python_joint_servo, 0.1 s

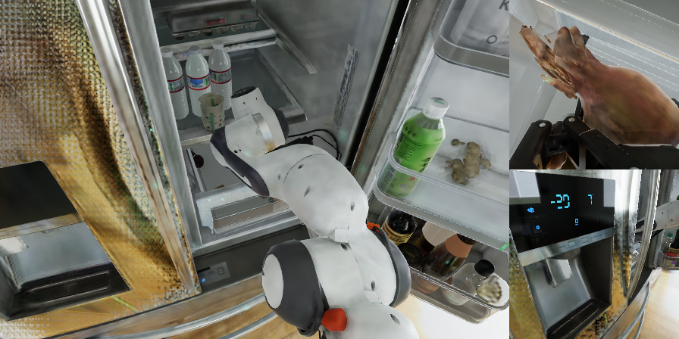R joints -19 51 23 -62 -32 94 -23, 689 -147 35, -27 -26 -93, -48 87 -11, 77. Camera 132 108 817, 64 -20 -74, -28 -96 1
arm.servo_j([-0.338, 0.887, 0.396, -1.077, -0.567, 1.634, -0.407])
arm.gripper.move(0.077)

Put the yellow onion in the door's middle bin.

arm.servo_j([-0.362, 0.824, 0.417, -1.144, -0.542, 1.664, -0.395])
arm.gripper.move(0.037)
